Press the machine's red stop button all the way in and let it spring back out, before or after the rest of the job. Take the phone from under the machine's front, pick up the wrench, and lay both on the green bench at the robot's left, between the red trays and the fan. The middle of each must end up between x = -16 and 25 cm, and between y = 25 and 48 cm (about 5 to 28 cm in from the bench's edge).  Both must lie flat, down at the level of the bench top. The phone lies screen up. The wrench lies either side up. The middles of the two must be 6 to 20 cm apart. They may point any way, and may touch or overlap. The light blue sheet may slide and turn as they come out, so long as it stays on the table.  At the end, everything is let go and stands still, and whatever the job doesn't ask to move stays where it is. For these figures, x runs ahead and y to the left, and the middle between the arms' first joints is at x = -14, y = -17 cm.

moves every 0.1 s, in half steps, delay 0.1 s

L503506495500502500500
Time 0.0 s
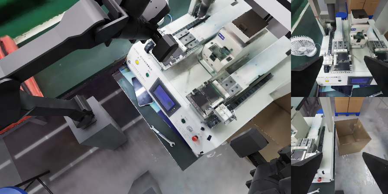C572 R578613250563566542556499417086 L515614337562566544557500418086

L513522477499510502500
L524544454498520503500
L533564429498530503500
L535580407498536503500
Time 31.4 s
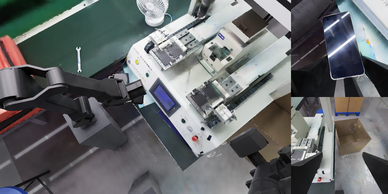C572 R578613250563566542556499417086 L475693314499592538600503496068

L490476494500496500490
L497470498503502499490
L497470501
L497482501
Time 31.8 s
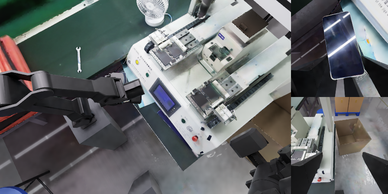C572 R578613250563566542556499417086 L473688313498593538600503498068

L499494502
hold
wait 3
L500488500503504499490
L499476502505506499490
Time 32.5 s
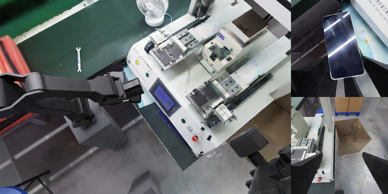C572 R578613250563566542556499417086 L473686313499592538600503497068

L501470503505508499490
L502470504505508499490
L500470504504508500490
L498470503504508500490
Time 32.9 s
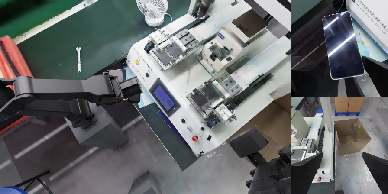C572 R578613250563566542556499417086 L473681314501591541600502492068

L497470505505506499490
L497472510505506499490
L496474511504506500490
L491480516504502500490
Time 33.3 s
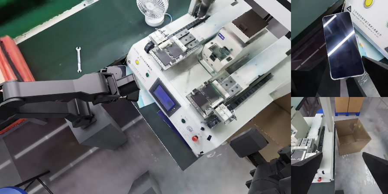C572 R578613250563566542556499417086 L472676315503590544599502487068

L488486521
L486490524
L486492524503498499490
L488496525503496499490
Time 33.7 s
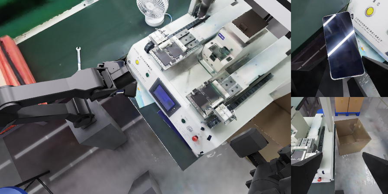C572 R578613250563566542556499417086 L470673319503589545599503487068

L486498524503494499490
L486500524
L486500524500496500490
L486500524500496500490
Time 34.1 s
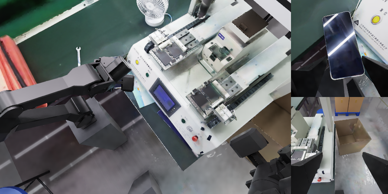C572 R578613250563566542556499417086 L467673324502589546600502491068

L485498526500494500490
L487498527
L488500525501496498490
L486498524503494499490
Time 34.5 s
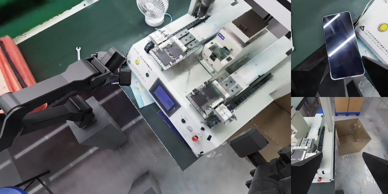C572 R578613250563566542556499417086 L464673329501589546600502494068

L486500524
L485500526500496500490
L485498526500494500490
L487498527500494500490
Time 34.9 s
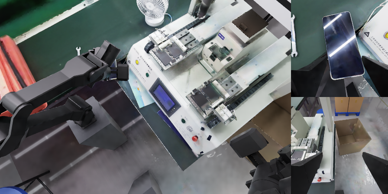C572 R578613250563566542556499417086 L461673333500589546600502498068

L488498525503496499490
L487498527503496499490
L485498526500496500490
L486500524500494500490
